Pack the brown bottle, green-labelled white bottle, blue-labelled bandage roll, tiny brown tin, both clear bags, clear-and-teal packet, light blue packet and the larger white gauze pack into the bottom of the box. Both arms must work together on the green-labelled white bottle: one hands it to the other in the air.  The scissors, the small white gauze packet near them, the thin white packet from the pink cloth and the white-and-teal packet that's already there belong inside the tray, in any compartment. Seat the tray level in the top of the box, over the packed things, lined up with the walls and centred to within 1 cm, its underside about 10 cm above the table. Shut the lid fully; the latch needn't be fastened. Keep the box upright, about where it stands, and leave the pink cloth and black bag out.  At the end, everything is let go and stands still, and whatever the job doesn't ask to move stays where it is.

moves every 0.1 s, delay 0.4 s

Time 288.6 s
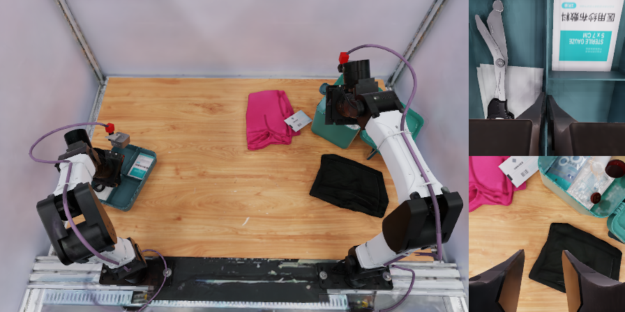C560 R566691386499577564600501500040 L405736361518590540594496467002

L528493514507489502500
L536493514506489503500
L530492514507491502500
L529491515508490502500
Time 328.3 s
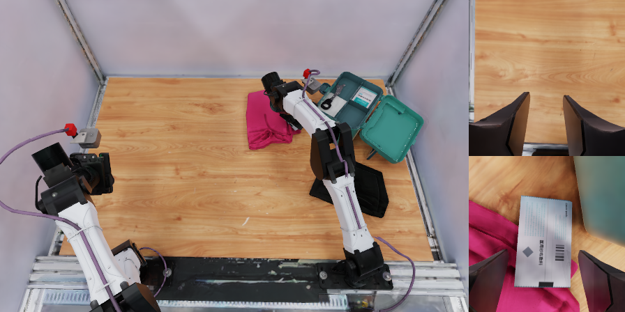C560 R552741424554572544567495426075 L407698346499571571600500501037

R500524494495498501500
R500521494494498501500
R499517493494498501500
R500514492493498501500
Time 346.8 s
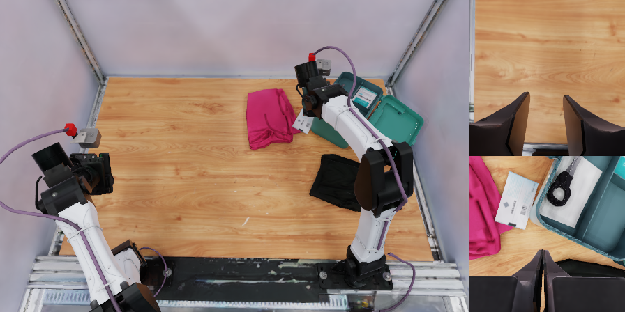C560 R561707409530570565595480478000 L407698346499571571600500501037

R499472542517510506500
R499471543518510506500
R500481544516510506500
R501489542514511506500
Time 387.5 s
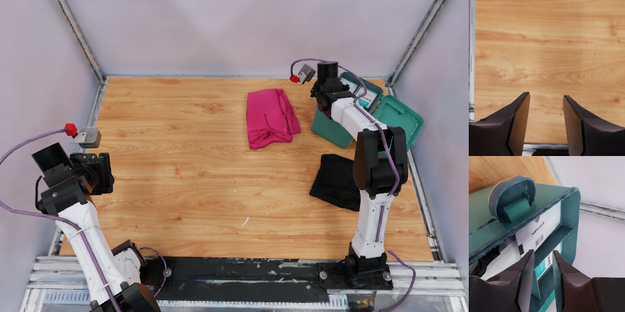C560 R585714432532557576542420543020 L407698346499571571600500501037

R493493482497501500500
R492480482
R493464484
R494452486
R496444488503502501500
R496442489503503501500
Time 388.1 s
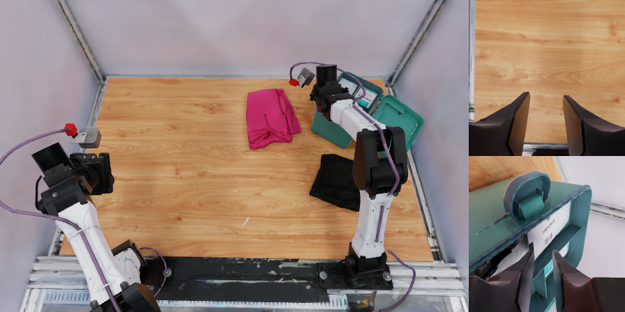C560 R584717430532560574541421546020 L407698346499571571600500501037

R497456487502503501500
R497471487
R498485486
R499489488
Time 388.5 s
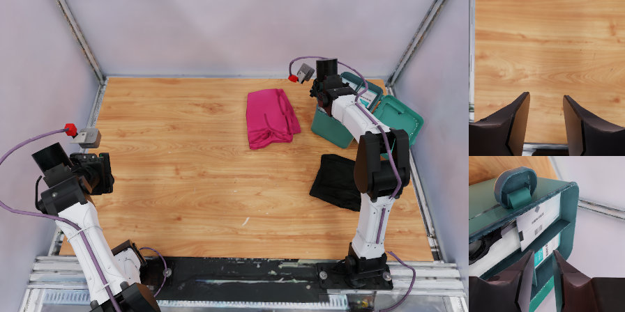C560 R583708429531560574541422547020 L407698346499571571600500501037

R499487490
R498486491
R498486491502502500500
R498485492502502500500
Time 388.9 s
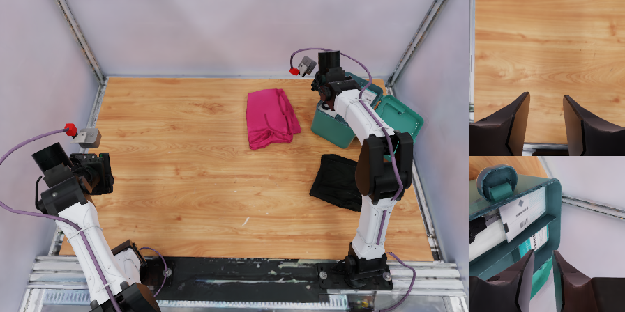C560 R583702428531560574541421546020 L407698346499571571600500501037

R498485492502502500500
R498485492502502500500
R498485492502503500500
R498485492502503500500
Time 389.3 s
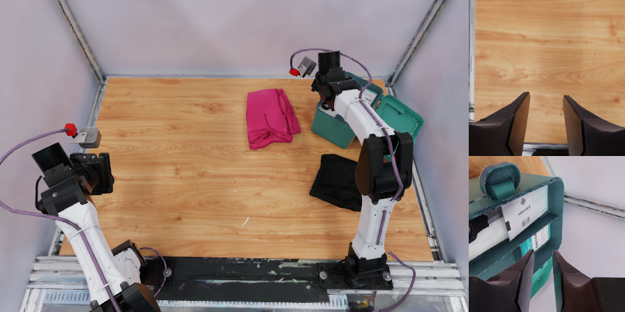C560 R583703428531561573541422547020 L407698346499571571600500501037

R498486492502502501500
R499485493503502501500
R500485494503502501500
R500486494503502501500
R500487494502502501500
R500488494502502501500
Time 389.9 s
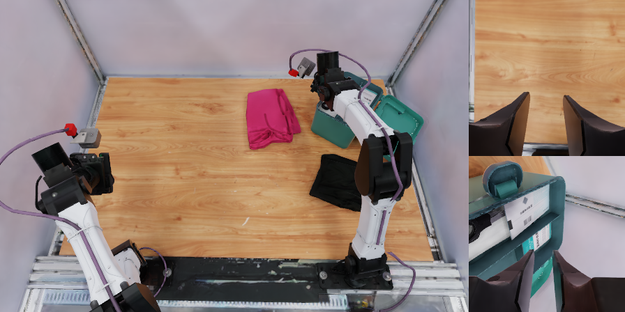C560 R582703427532561573541422548020 L407698346499571571600500501037

R500488494502502501500
R500488495502502501500
R500488495503502501500
R500487495503502501500
R500488495502502501500
R500487495503502501500
R500488495503502501500
R501476491504504504540
R502465486505506507540
R505469479508509513540
R507475473511512518527
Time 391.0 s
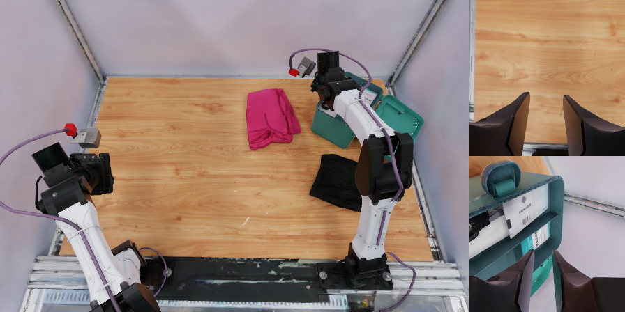C560 R582702427532561573541422547020 L407698346499571571600500501037

R509488468512514522522
R508504467511515525511
R509512471511515526500
R508514474511515527500
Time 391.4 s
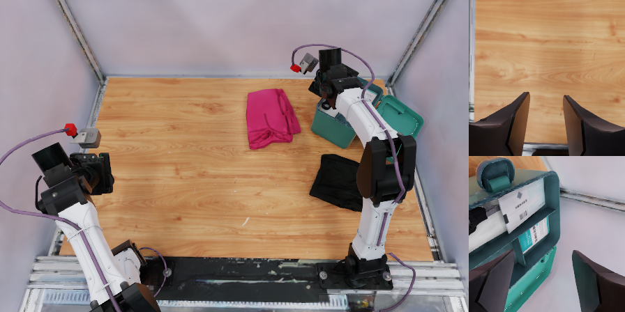C560 R582696424531559575549423541073 L407698346499571571600500501037

R506512474512515527500
R505507475514515528500
R505505475515515528500
R505505476515515528500
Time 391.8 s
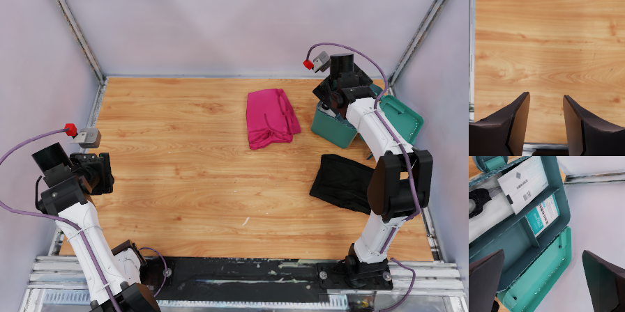C560 R585697415530559575566430528084 L407698346499571571600500501037

R505507476514515528500
R504509476514515527500
R504510476513515527500
R503510476514514527500
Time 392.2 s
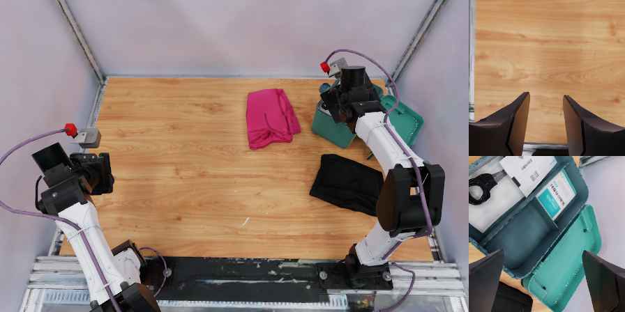C560 R588700406528558576583445511084 L407698346499571571600500501037

R504509476514514527500
R504510476514514527500
R504509477513514527500
R504509478513514527500
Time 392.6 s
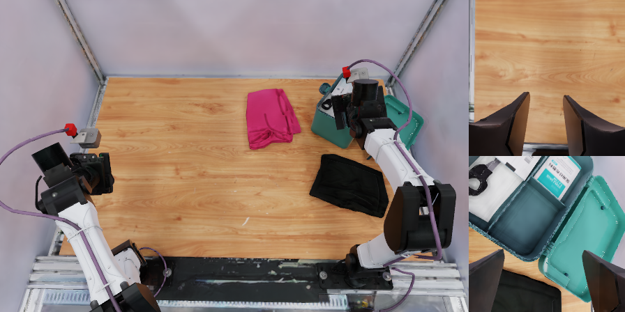C560 R590702398527556578593465493084 L407698346499571571600500501037

R504510480513514527500
R504512480513514527500
R504513483513514527500
R505512484513513527500
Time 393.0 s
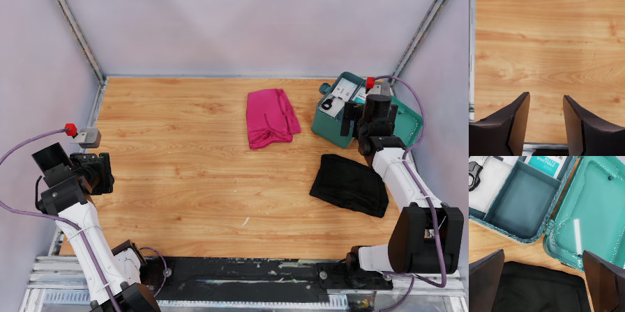C560 R593704389527553581596488476084 L407698346499571571600500501037

R505512487513513527500
R505511488513513526500
R505511491513513526500
R505511492513513526500
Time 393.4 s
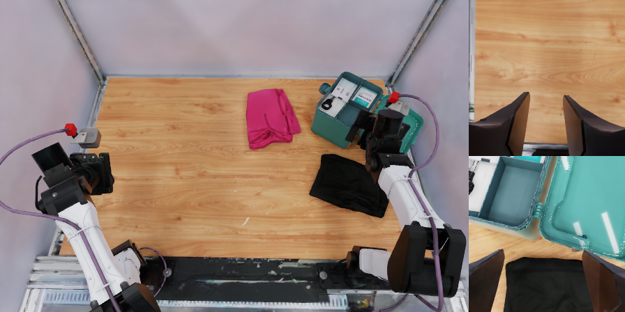C560 R596708382528550582590516460084 L407698346499571571600500501037

R506511493513513526500
R506511493513513526500
R506510493513512526500
R506510493513512526500
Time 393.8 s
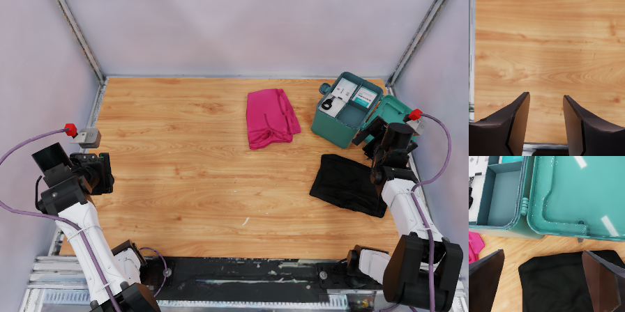C560 R599710378529547583579537451084 L407698346499571571600500501037

R507510492513512526500
R506510492513512526500
R506510492514512526500
R506509493514513526500
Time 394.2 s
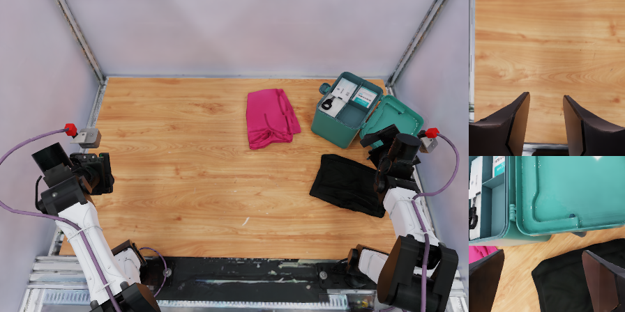C560 R603713375532545584557561446084 L407698346499571571600500501037

R506509492514513526500
R506509492514513525500
R507509492514513525500
R507510492513512525500
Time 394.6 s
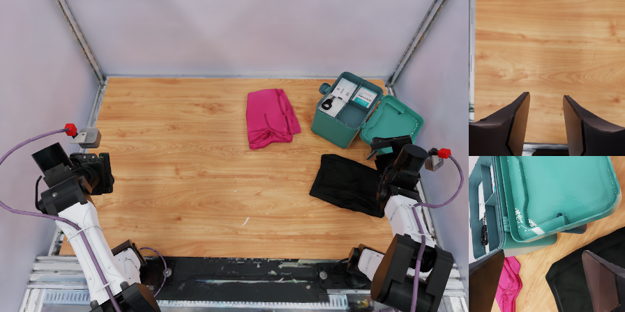C560 R606716373534543584537576446084 L407698346499571571600500501037

R507509492513512524500
R505510493511510522500
R503511493509508520500
R502511494508507518500
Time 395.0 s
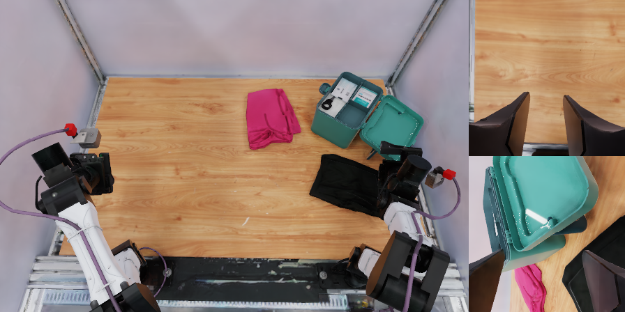C560 R609718370537541583511587452084 L407698346499571571600500501037

R502511494508507516500
R502513493507507516500
R501512493506506514500
R500509494504504510500
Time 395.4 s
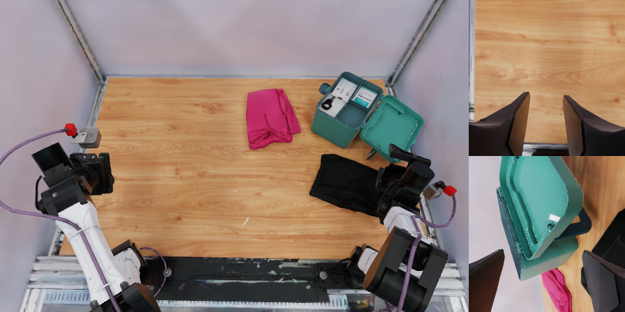C560 R613719369539540583487592463084 L407698346499571571600500501037

R498508496503502507500
R496508497501500505500
R496509496500500504500
R496511496499499503500
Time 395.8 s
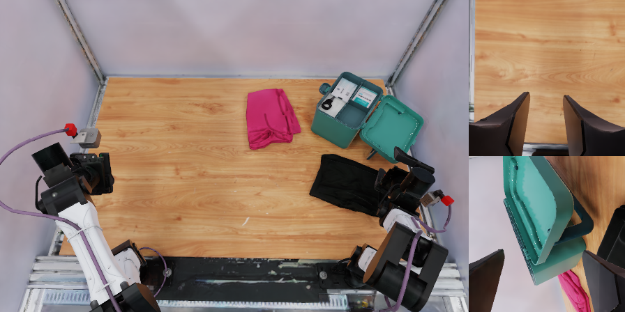C560 R614720368540539583475592469084 L407698346499571571600500501037

R496511496
R496511496
R496511496
R496511496
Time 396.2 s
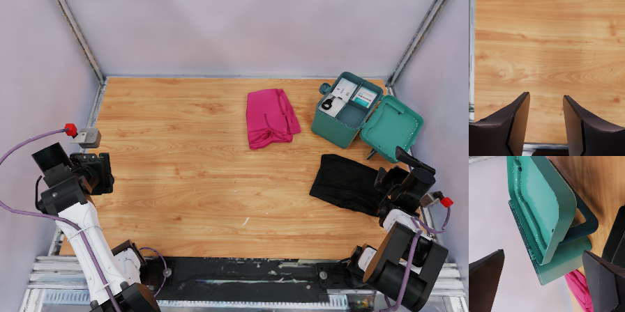C560 R614719368541538583472592471084 L407698346499571571600500501037

R496511496
R497510496
R498506497
R499501499
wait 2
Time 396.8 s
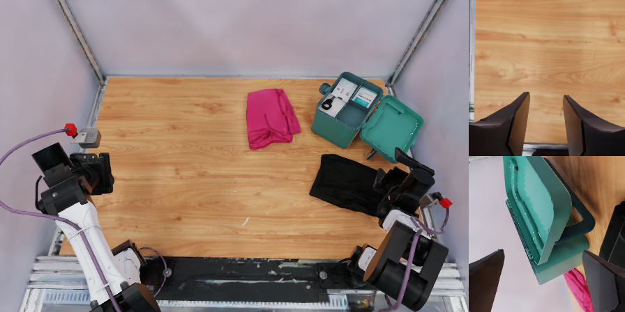C560 R614722367539540583471591470084 L407698346499571571600500501037

R504503508
R507507516
R511510523
R513504529503500499500
R517491535507501496500
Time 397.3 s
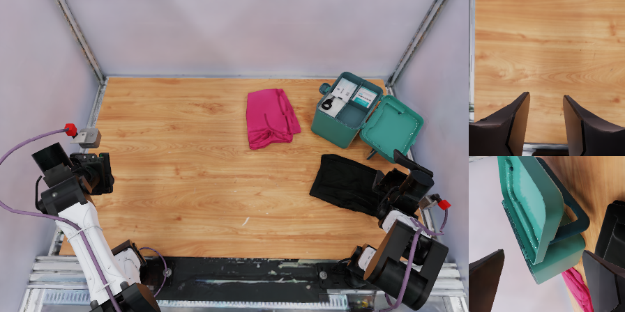C560 R614722367539540583470591470084 L407698346499571571600500501037

R518485539508500494500
R517480534506499491500
R517475527503498488500
R513467518500496484500
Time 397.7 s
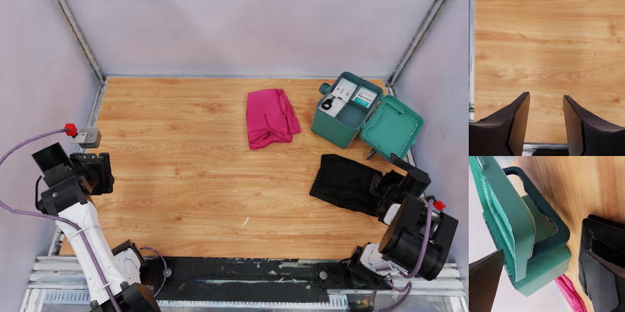C560 R615732370537547580465587465084 L407698346499571571600500501037

R510464511496493480500
R506465505493492478492
R503466502491492477492
R499471502489491478489
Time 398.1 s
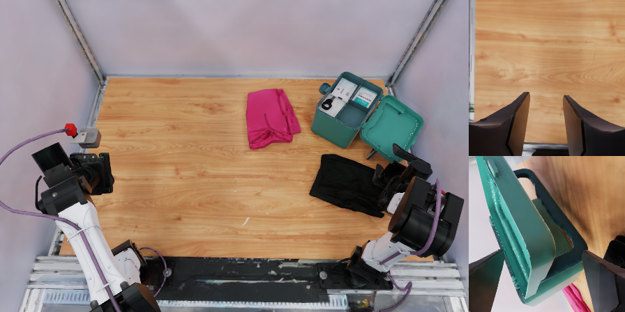C560 R619729378537543582469589467084 L407698346499571571600500501037

R499471503489491478494
R499468504489492477491
R498465506490491476494
R496463508491491476491
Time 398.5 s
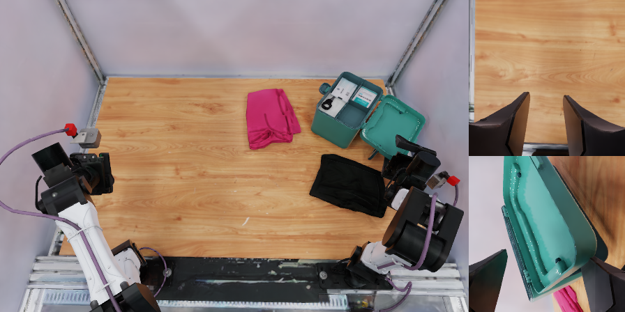C560 R620720379538540584489592461076 L407698346499571571600500501037

R494460510492490475494
R491459511492489475491
R489458512493488474494
R488458512493488474491
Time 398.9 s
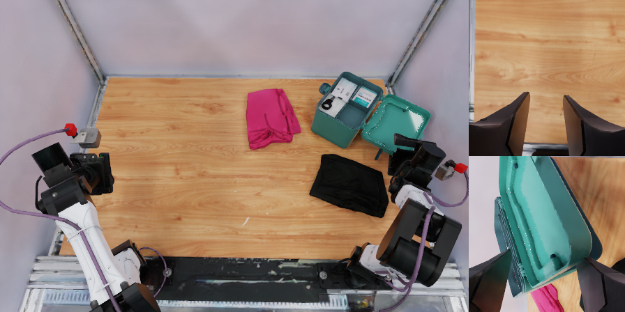C560 R619716379538543581508586450067 L407698346499571571600500501037

R487459512492488473494
R486461512492488472492
R486463512491488471495
R486465511491488471495
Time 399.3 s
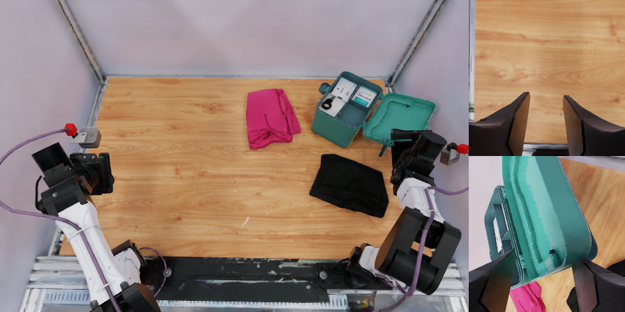C560 R617710381538544581526579445058 L407698346499571571600500501037

R486467511490488471500
R486469512490488471500
R486472512489489471500
R487476513489490471500
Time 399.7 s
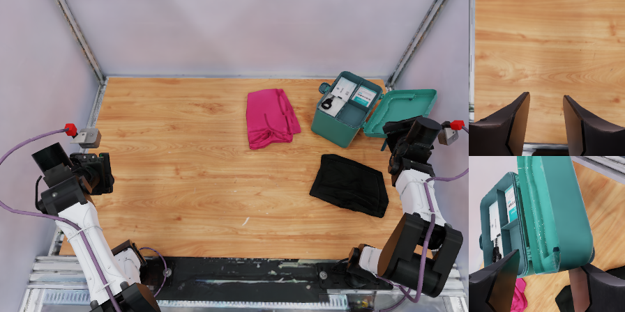C560 R613703384537543582549566443051 L407698346499571571600500501037

R487480513488490471500
R486482514488490472500
R485483515488490472500
R483486515488490472500
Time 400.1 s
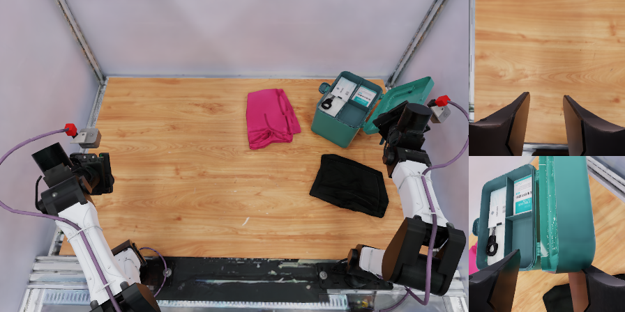C560 R607697388536542583570547446049 L407698346499571571600500501037

R483487514488490472500
R484489513487491471500
R485490513487491471500
R485492513488491471500
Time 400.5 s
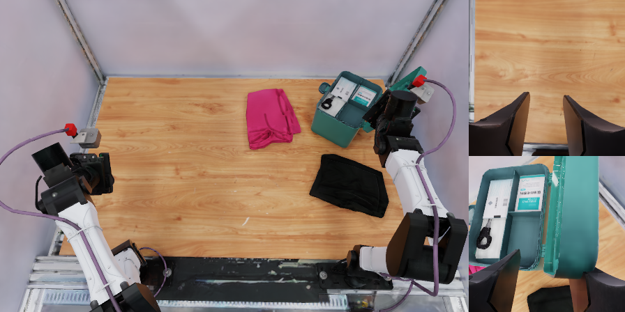C560 R602693393536541583584523452049 L407698346499571571600500501037

R485493512488491471500
R486494512488492471500
R485494514489492471500
R485495514489492472500
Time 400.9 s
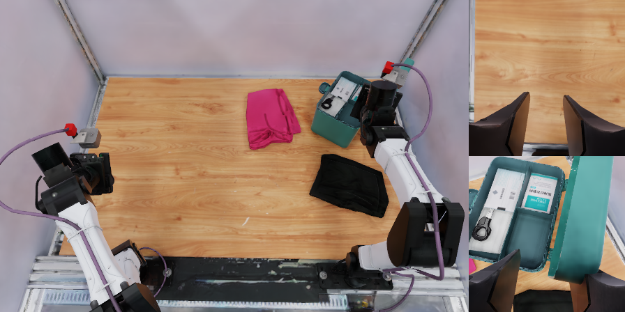C560 R594693399535542584593494463049 L407698346499571571600500501037

R486496513490492472500
R486496513491492473500
R487495513492493473500
R487495513493493474500
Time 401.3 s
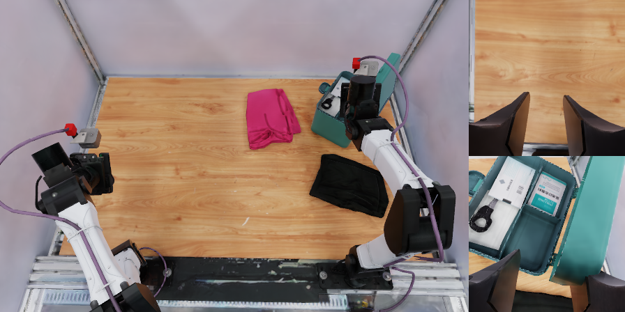C560 R587695403536544583592469477049 L407698346499571571600500501037

R487495513494493474500
R488496512494493474500
R489496513495493475500
R490496513495494475500
